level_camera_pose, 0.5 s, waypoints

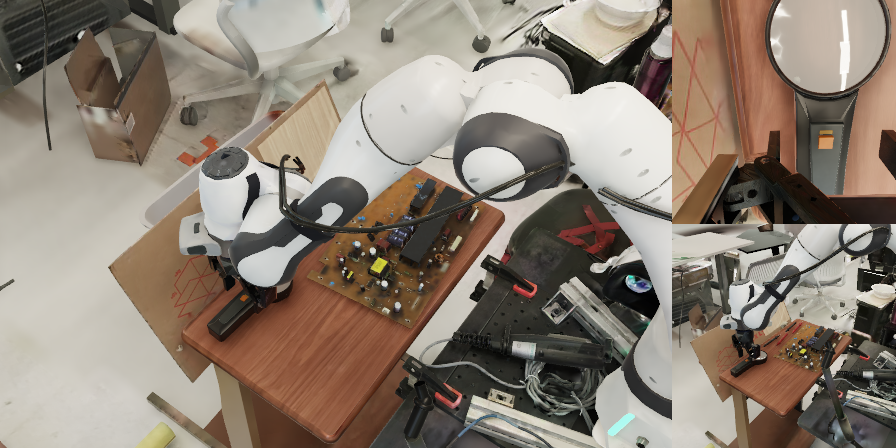R -161 1122 733, 0 100 -1, 77 0 -64, 72. Camera 1165, 0 78 63, 100 0 0
R460780433500600499577500436072

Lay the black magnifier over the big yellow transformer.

R459786434500600500576500435072
